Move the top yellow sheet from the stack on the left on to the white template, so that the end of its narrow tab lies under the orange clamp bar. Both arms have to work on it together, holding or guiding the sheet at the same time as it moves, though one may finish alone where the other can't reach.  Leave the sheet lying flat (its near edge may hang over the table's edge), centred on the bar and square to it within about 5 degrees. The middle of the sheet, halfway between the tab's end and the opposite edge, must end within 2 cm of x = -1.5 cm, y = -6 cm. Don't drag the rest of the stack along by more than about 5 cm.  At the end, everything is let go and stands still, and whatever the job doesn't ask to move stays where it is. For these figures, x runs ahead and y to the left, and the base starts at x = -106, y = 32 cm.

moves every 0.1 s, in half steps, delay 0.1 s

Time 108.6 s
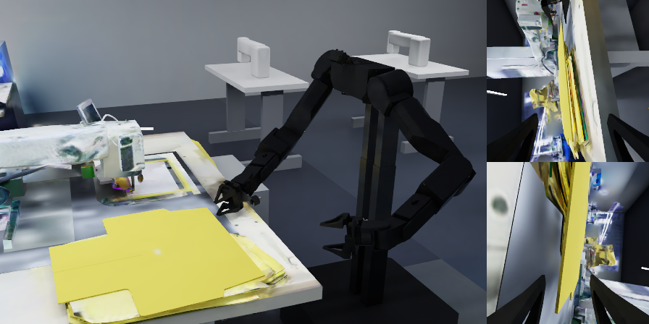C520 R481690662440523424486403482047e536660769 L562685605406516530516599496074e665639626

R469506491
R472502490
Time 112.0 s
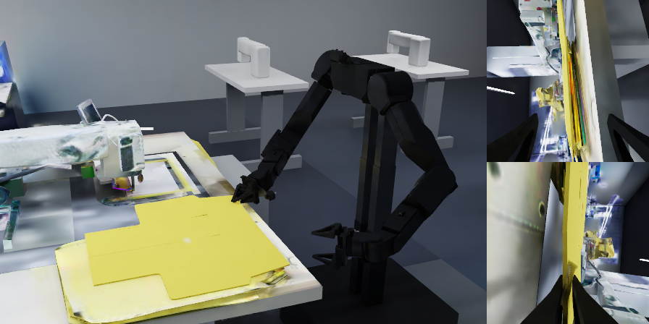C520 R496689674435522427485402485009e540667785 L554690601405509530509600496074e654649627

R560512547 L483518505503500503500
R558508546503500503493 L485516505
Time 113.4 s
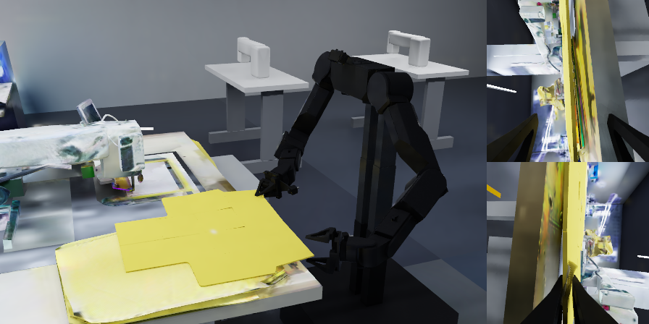C520 R516690687435521427485402486009e549673800 L550692599405507530507600497074e648651628

R507512515 L494508511
R507512515 L497508509
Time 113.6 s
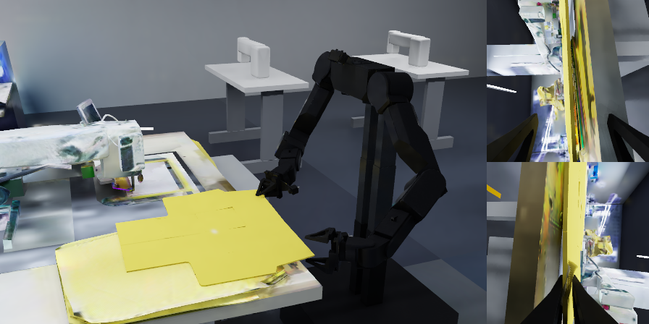C520 R516690688435521427485402486009e550673800 L550692599405507530507600497074e648652628

R507512515 L499504504
R507512515
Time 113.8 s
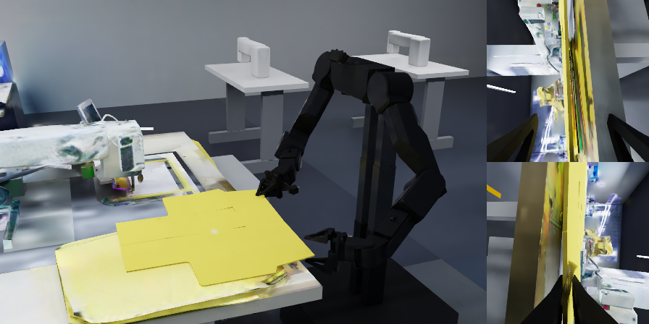C520 R516690688435521427485402486009e550673801 L549693600405507530507600498074e647652628

R504512512
R502506507
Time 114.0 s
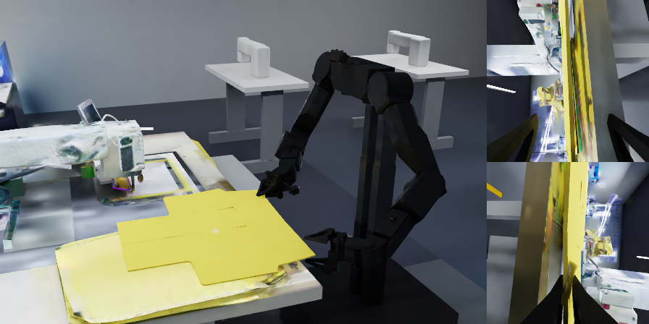C520 R517691689435521427485402485009e550673801 L550693600405507530507600498074e647652628

hold
hold
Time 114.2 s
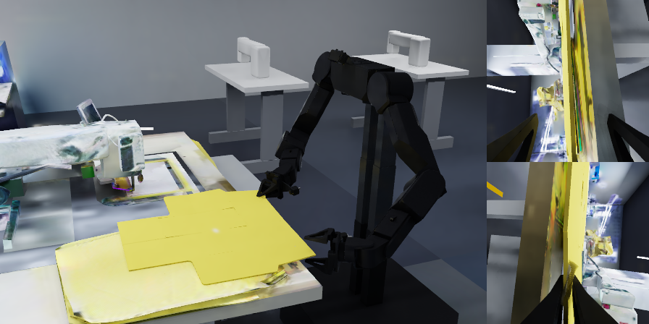C520 R517691689435521427485402484009e550673802 L549693600405507530507600498074e647652628

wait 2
L494500498
L489500496
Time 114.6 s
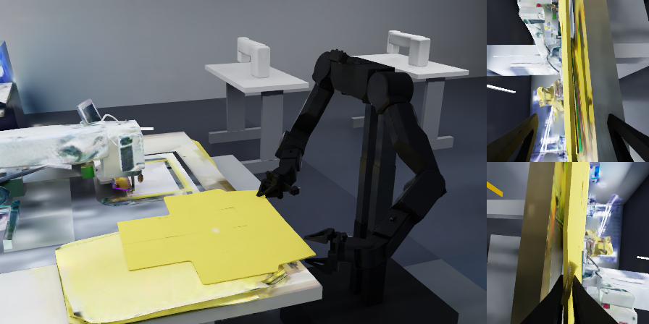C520 R517691689435521427485402484009e550673802 L549693600405507530507600498074e647652628

L483498494
L486500493
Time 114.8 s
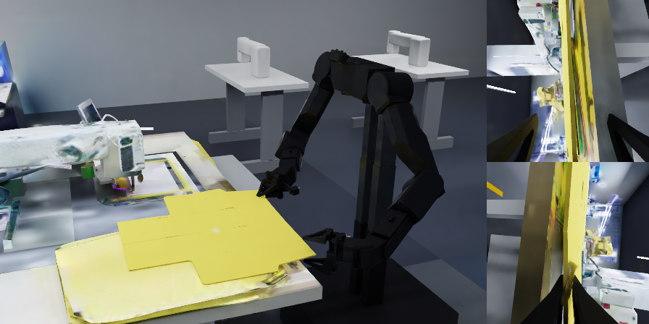C520 R517691690435521427485402484009e550673802 L548693600405507530507600498074e646652628

L493502495501500503460
L499502497500500500460
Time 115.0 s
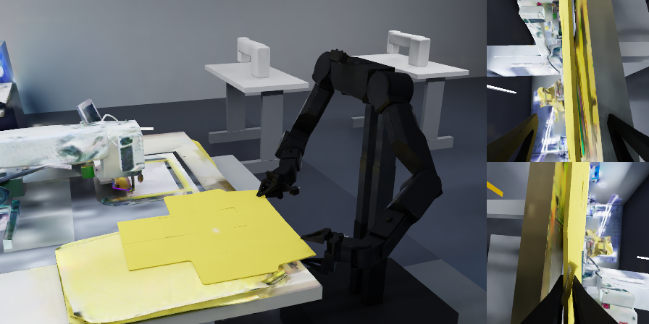C520 R517691690435521427485402484009e550673802 L546693600405507531506600497067e644653628

L501504498500498500460
L501500498500500500460
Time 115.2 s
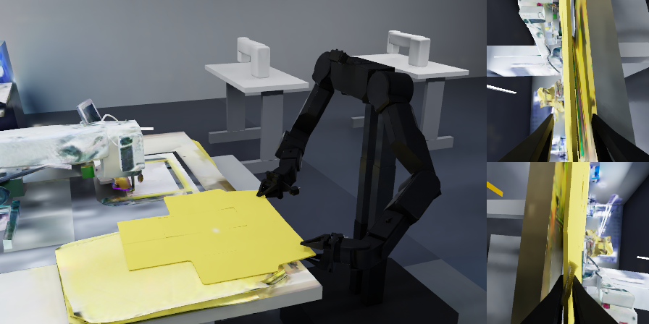C520 R517691690435521427485402484009e550673802 L546693600405507531506600498032e643653628

L503500499500500500477
L501500498500500500492
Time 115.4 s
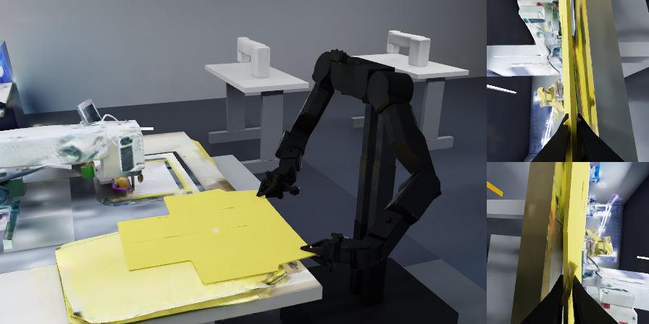C520 R517691690435521427485402484009e550673802 L546693600405507531506600498009e643653628

L501500498500500500493
L501500498500500500493
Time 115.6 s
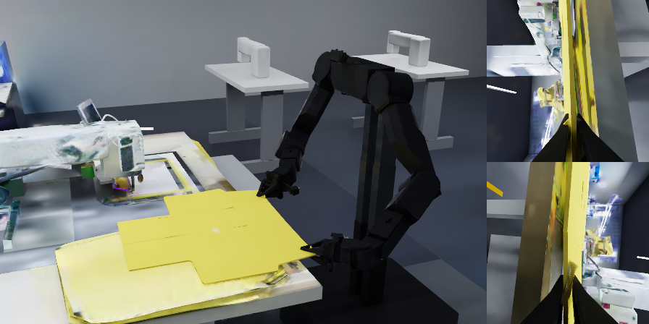C520 R517691690435521427485402484009e550673802 L546693600405507531506600498008e643653628

R501500509 L504500508
R503500520 L506498519
